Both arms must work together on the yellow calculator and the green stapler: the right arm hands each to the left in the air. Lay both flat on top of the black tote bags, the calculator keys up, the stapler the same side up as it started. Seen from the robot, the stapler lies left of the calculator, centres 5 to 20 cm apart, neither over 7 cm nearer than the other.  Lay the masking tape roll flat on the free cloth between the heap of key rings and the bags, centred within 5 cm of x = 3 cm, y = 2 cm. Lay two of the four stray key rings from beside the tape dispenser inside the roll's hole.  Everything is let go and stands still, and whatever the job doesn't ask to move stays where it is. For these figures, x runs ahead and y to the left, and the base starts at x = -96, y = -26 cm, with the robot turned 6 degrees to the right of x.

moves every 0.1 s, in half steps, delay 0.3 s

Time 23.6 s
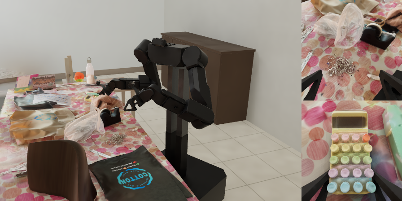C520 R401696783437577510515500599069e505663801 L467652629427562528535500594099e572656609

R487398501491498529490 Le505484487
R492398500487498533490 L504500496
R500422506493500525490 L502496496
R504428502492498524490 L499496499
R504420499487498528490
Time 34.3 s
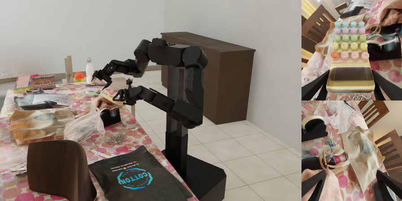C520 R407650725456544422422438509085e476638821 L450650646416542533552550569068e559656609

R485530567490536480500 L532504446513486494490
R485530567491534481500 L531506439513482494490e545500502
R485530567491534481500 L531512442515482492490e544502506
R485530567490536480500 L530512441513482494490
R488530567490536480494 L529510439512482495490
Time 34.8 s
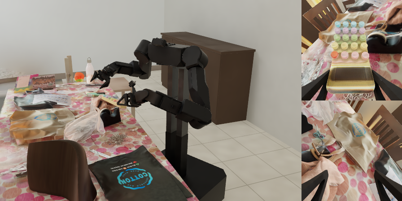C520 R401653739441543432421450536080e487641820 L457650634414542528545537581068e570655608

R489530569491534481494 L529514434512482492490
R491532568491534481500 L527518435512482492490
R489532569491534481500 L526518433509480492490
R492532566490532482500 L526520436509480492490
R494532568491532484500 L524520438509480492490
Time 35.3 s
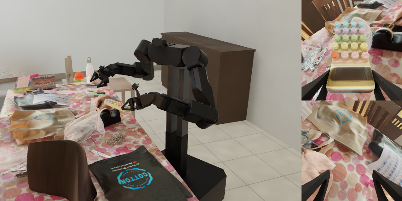C520 R396656752430547446429465561074e494644819 L463652621412543521535526590068e578655609

R495536566492532483500 L525518435510480493490
R497536565492532483500 L525518435507480493490
R498536564491530484495 L525522435506478492490
R499536565491528484495 L523522436507480493490
R499538565491528484500 L522522437507480493490
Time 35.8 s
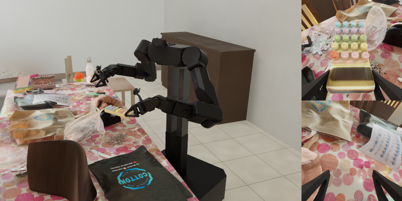C520 R393661767425554462443477579074e499645818 L467655607412546511521518596068e584653609

R498538564492528485500 L523522433506478492490
R504540561494526484500 L525520435505480493490
R505542560494524484500 L525520435505480493490
R507542561492524485500 L525522435506478492490
R508544563492524485500 L523520436507478493490
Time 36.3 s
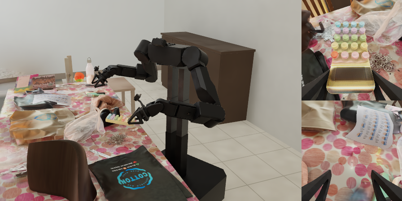C520 R391667780425561475459487590070e501646817 L471659594414550499506512599068e586652609

R510546561494524484500 L523518436506480495490
R511548560495522486500 L525518435505480493490
R510546559495522486500 L525518432505478493490
R512546562495522486500 L525516432505478493490
R510544559494522487500 L522512432505478493490
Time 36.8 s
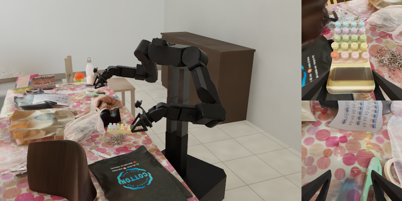C520 R390674793428567485473493596069e501647816 L475664580418555488490506599068e587652609

R511544560495522486500 L519506432504478496490
R510542556495520486500 L519504432503480497490
R509540554495520488500 L518508433504480496490
R504526534496512493500 L518510433503480494490
R502512514499506496500 L516510434500482497490
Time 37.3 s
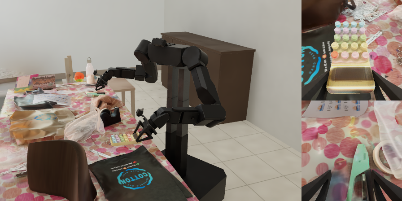C520 R391682806434575495489497599070e501647816 L479669566424561478473502596068e587651608

R501504504 L516512437501482499490
L515516438503482500490e482504498
L510516440501484501490
L504518445503484503490
L506522446501486501490
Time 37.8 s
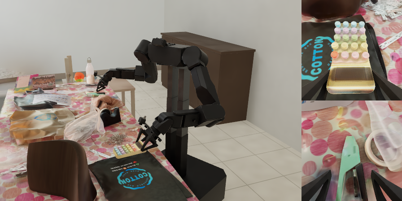C520 R392685810436577497495499600070e501648816 L485674551431565467458502591068e585650607

L508522447501486501490
L508528452500488500490
L500528465501492501490
L496524477501494501490
L492520485
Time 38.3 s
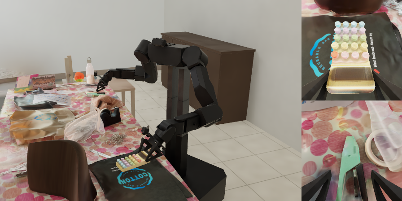C520 R392685810436577497495499600070e501648816 L489680538435564459447502585068e582650606

L490516492
L490516495
L490508498
L489506499
L486506499
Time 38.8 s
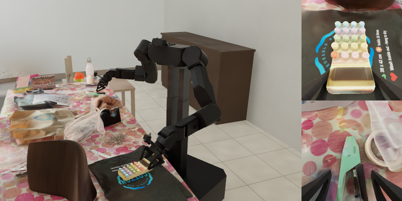C520 R392685810436577497495499600070e501648816 L490686534437564457445501583068e580650605

L487512501
L487512501
L487508501
L489504502
L489500502
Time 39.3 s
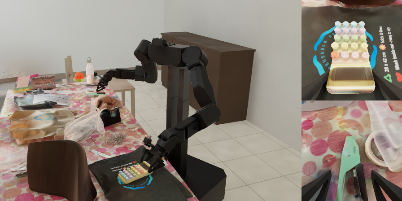C520 R392686810436577497495499600069e501648816 L490689534436564457445501583068e579650605

L489500502
L489500502
L489500502
L491500502
L494500503
hold
